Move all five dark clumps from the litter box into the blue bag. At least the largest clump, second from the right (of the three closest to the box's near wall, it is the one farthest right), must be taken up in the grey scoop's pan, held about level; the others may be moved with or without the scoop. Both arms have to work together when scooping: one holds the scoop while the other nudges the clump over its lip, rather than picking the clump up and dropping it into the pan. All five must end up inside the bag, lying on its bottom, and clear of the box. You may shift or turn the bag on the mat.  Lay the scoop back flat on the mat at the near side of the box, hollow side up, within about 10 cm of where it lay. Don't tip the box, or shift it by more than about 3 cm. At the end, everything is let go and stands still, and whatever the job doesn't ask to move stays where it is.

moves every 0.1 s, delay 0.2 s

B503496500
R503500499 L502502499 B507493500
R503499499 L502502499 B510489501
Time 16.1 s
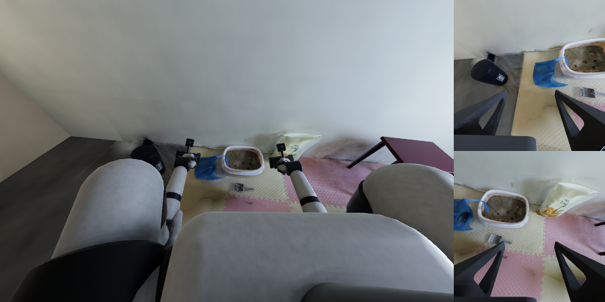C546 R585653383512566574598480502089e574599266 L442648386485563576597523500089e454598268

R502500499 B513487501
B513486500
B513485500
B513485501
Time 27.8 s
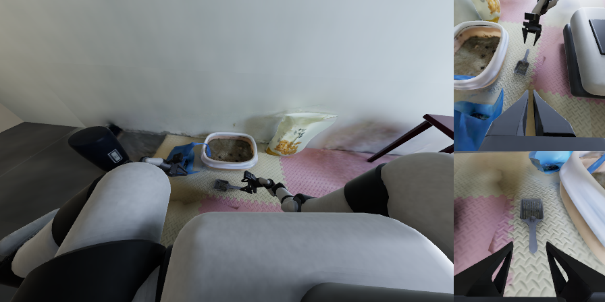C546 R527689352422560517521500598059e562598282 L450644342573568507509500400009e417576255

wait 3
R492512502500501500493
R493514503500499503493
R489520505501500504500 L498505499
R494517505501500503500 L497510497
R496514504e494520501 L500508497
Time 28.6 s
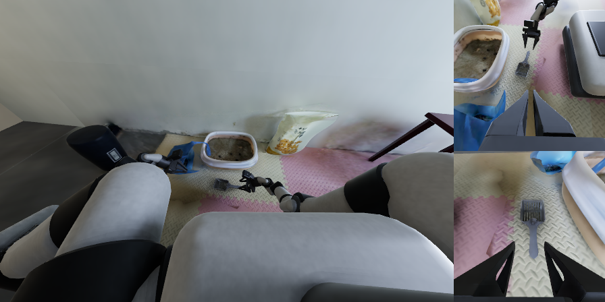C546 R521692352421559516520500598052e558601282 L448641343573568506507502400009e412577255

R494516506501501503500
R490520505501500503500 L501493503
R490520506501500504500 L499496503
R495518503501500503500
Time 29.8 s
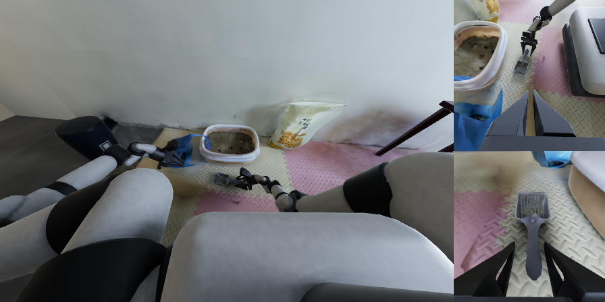C546 R517684358418554516520500598052e556597286 L449623346573568505507500400009e408562256

R500504503500501501460 L501503498
R501501503500501501460 L502502499
R501499503501501501462 L501498501
R501499503501501501479 L500497501
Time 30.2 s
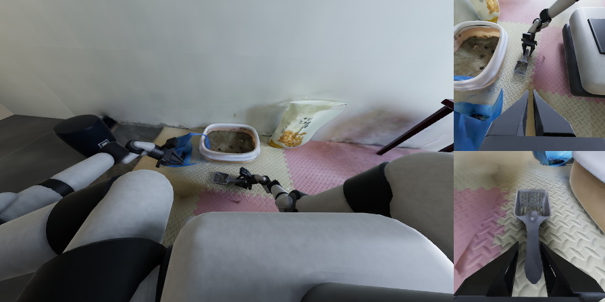C546 R516684356417554515518500598030e556596285 L448620343573568506508500400009e407560253

R501500503501501501479 L500498501
R501500502500501501479
hold
hold
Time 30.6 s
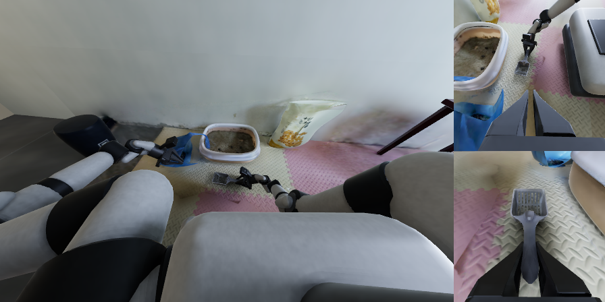C546 R516683356417554516519500598022e556596285 L448619343573568506508501400009e407559253

hold
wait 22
R505502502501501499490e502504497
R512501504501501498490e506509489
R516499503e511515480
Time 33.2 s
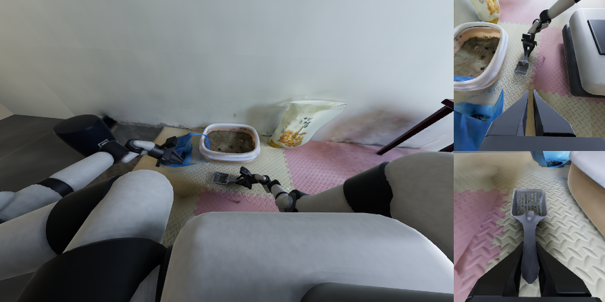C546 R516683357417553517519500598022e556597284 L448619343573568506508501400009e407559253

R511495498e515519470
R494490487499497503490e517520466
R484492477497496505490e514515471
R487496480497497504490e510510480
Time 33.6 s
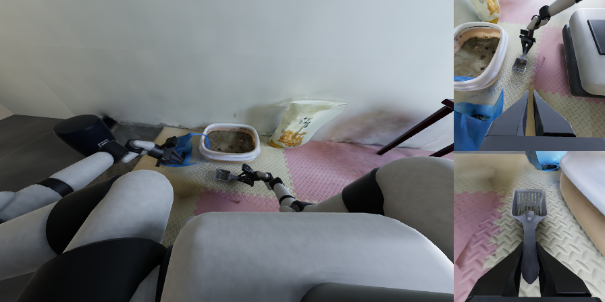C546 R519679360417553518520498598022e559600279 L448619343573568506508501400009e407559253

R494500488e505505490
R500503496
R501502499
hold
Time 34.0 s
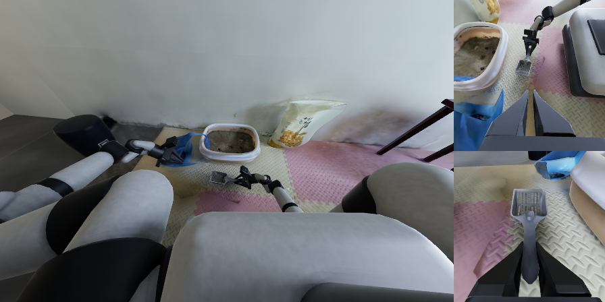C546 R513676353413548514517502599022e563604270 L448619343573568506508501400009e407559253

hold
R508487498501497497490
R515472495501494495490
R524462492501493493490
R529462488500493491490
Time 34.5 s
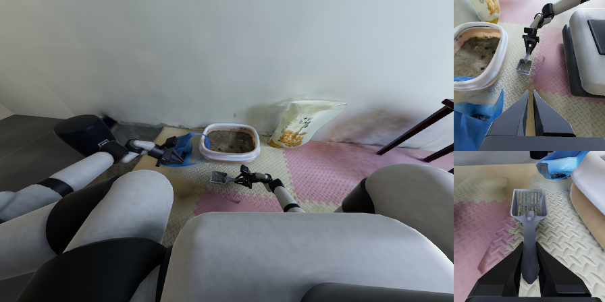C546 R515672353414550511514501599022e565605267 L448619343573568506508501400009e407559253

R530464484500492491490
R530465483500492491490
R534465481501493489490
R538465481501493488490
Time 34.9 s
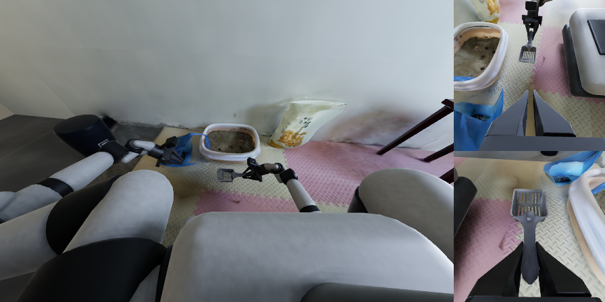C546 R525654349420559503503499600022e577604259 L448619343573568506508501400009e407559253

R536470479501493488490e546478488
R534474478501494488490e548472490
R523488487501496491490
R510498497500499497490
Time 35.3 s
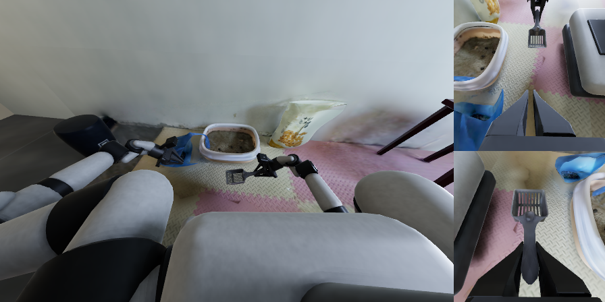C546 R538639341429571497493497600022e590599253 L448619343573568506508501400009e407559253

R500504498
R500505498
R500504498
R500504498
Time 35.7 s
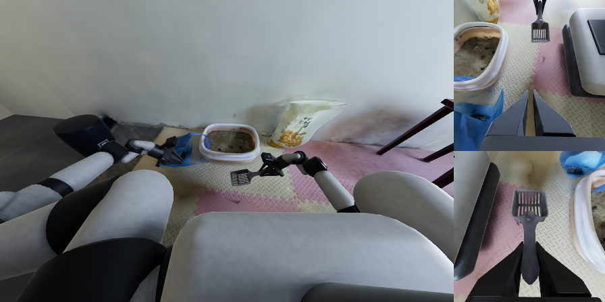C546 R543636340433574497490496599022e597595252 L448619343573568506508501400009e407559253

R500504499
R500503499
hold
hold
hold
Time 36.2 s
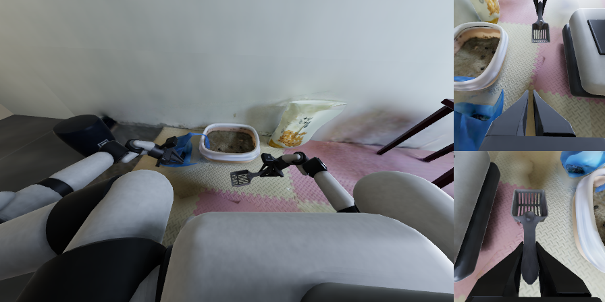C546 R543637340433574496491497600022e597595252 L448619343573568506508501400009e407559253

B505499501
B510497501
B514496501
B517495501
B518495501
B519495501
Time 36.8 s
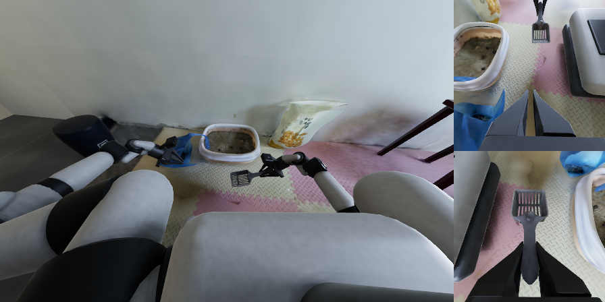C546 R543637340433574496491497600022e597595252 L449619344573568506508501400009e407559254

B519495501
B519495501
B519495500
B518495500
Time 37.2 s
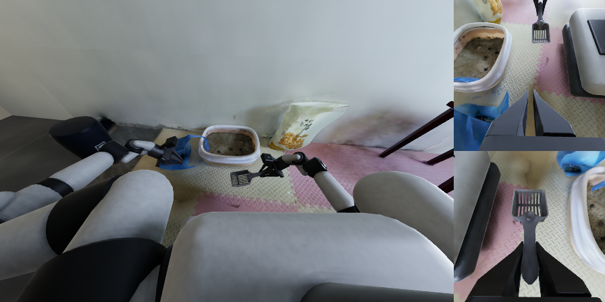C545 R543634344433574497492497600022e596592255 L448616349573568505507501400009e406557259

B518495501
B518495501
B518495501
B519495501
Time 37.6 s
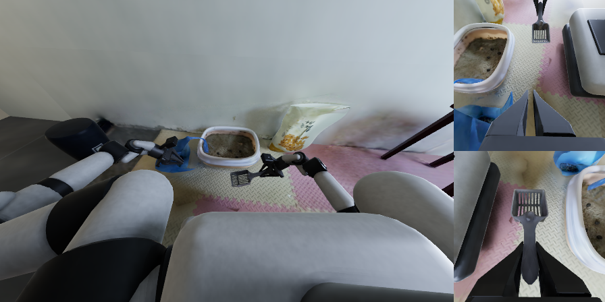C547 R542635343433574497492497600022e595593255 L447617348573568505507501400009e405557258

B519495501
B519495501
B519495501
B518495501
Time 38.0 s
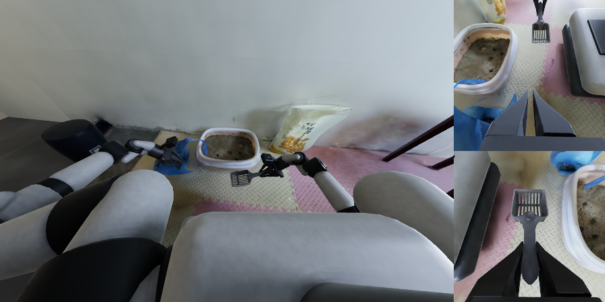C546 R539638339433574497492497600022e593596251 L445620344573568506507501400009e403560254

B518494501
B518494501
B518494501
B519495501
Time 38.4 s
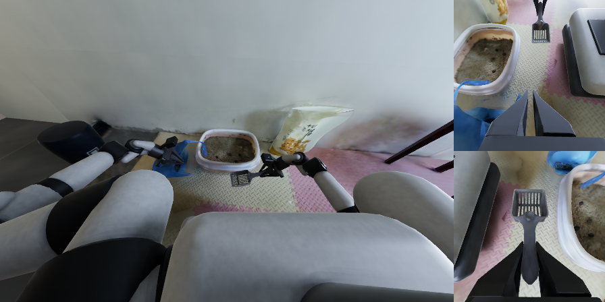C546 R546634341433574496491497600022e600592253 L452617345573568506508501400009e410557255

B519495500
B519495501
B519495501
B518495501
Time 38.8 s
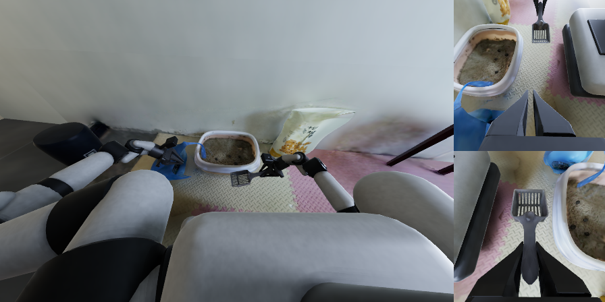C546 R544637343433574496491497600022e598596255 L449620346573568506508501400009e408560256

B518495501
B518495501
B518495501
B519495501
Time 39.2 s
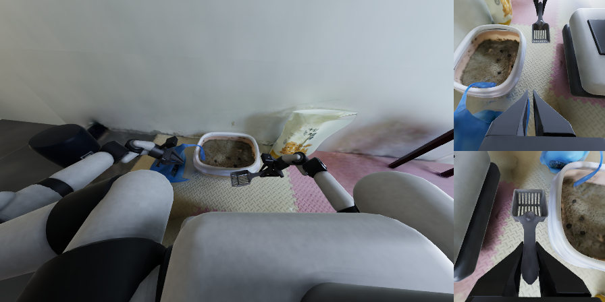C546 R543638340433574496490497599022e598596253 L449620344573568507509501400009e408560253

B519495500
B519495500
B519495501
B518495501
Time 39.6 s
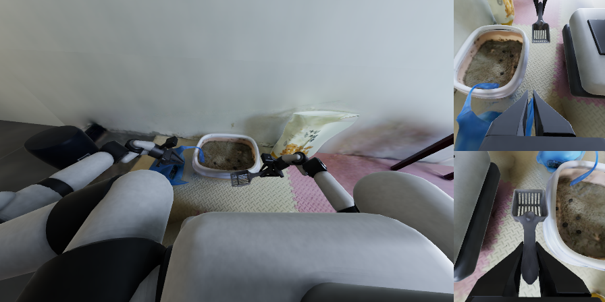C547 R544639341433574496491497600022e598597254 L450621345573568506508501400009e408561255

B518495501
B518495501
B518495501
B519494501
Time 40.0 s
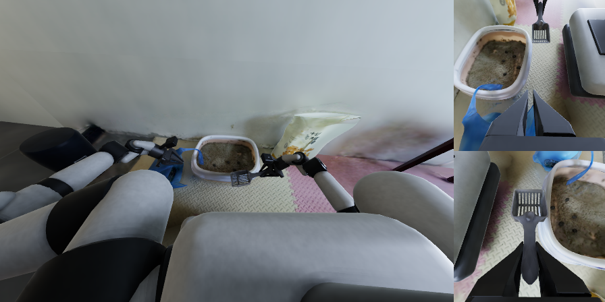C546 R544638340433574496490497600022e598596252 L450621343573568507508501400009e408561253

B519494501
B519494501
B519495501
B518495501
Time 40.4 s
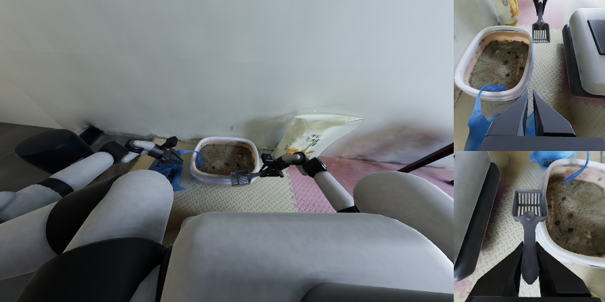C546 R542635341433574497492497600022e595594252 L448618346573568505507501400009e405558256

B518495500
B518495500
B518495501
B519495501
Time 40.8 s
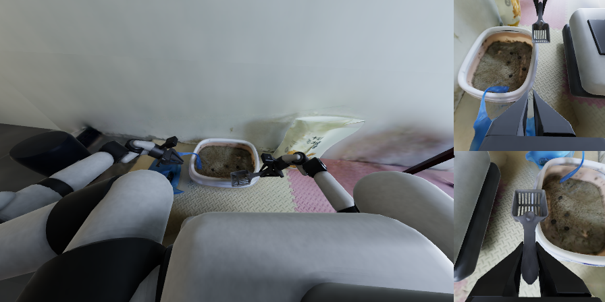C546 R545637341433574496491497600022e599595253 L451619345573568506508501400009e409559255

B519495501
B519495501
B519495501
B518495501
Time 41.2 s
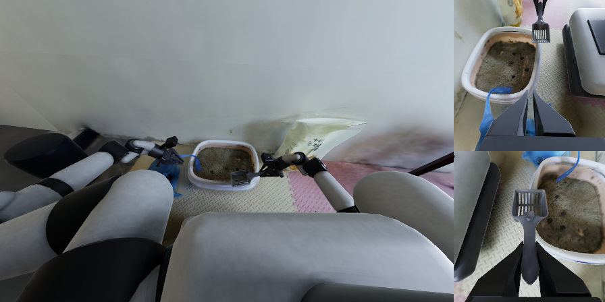C546 R542637338433574498493497600022e594596249 L448620344573568505506501400009e404560255

B518495501
B518495501
B518495501
B519495501
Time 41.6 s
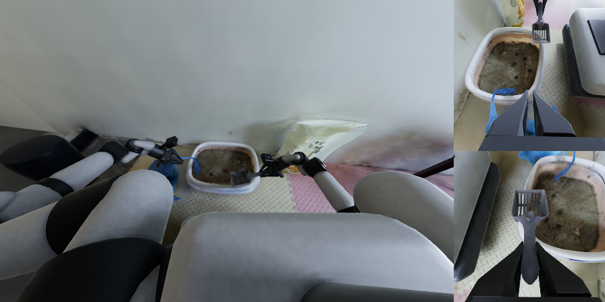C547 R544639334433574497492497600022e597597245 L449622339573568505507501400009e407562249

B519495501
B519494501
B519494501
B518494501
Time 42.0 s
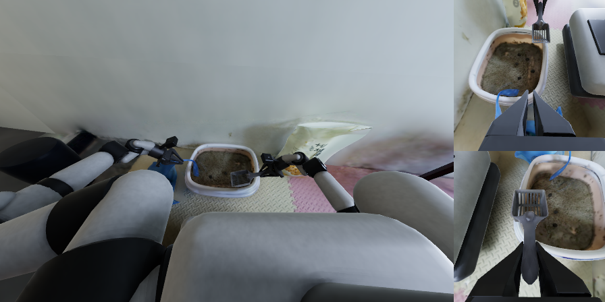C547 R543639340433574496491497600022e597597251 L449621344573568506507501400009e407561254

B518495500
B518495500
B518495501
B519495501
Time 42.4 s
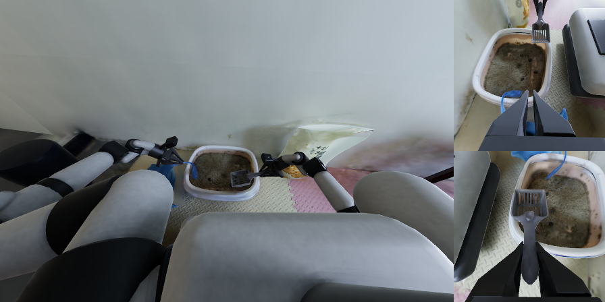C546 R550639343433574496490497599022e604597255 L456621346573568507509501400009e415561255

B519495501
B519495501
B518495501
B513496501
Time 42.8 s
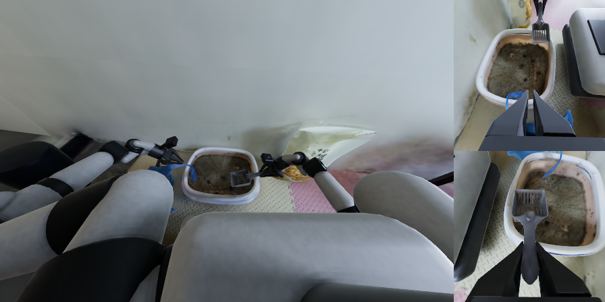C546 R543638339433574497492497600022e596596251 L449620344573568506507501400009e407560254

B509497500
hold
hold
hold
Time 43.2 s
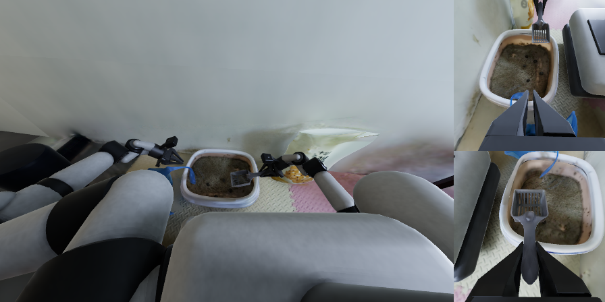C546 R546637338433574496491497600022e600595250 L451619341573568506508501400009e410559251

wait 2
R502499513501494498490 L507507500500497502500
R505497526501488496490 L515512500499494504500
R507491539502485494490e506473555 L521517499499492506500
R505488542503485493490e503467559 L521520500499491508500
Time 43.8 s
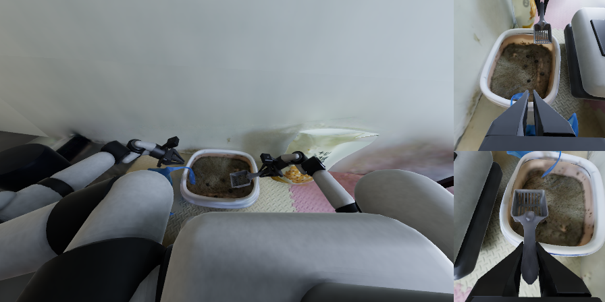C547 R541640340434575492486499599022e594596254 L449623344572569507510500400009e404562254

R504489528503491495490 L514514499499495504500
R503490527504491495490 L516514501499494504500
R500495529503485494490 L521518505500491507500
R497493534503484493490e481468550 L533522503499491506500
